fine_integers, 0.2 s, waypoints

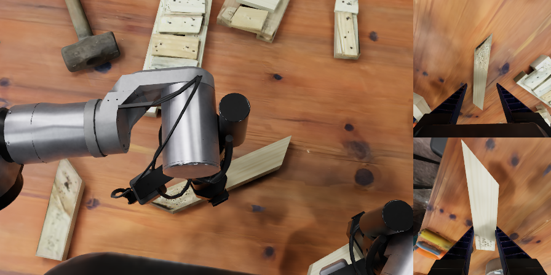R 238 -292 63, 0 0 -100, 82 58 0, 45. L 329 2 96, -1 0 -100, 81 59 0, 73. Camera 141 -32 863, 32 4 -95, 13 -99 0
23813,-29198,6317,14471,27875,11,4518,32881,203,9633,-14174,-27965,8,7324

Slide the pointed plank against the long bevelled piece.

23811,-29221,6294,14477,27870,8,0,33357,-852,9711,-14673,-27724,-1,7418
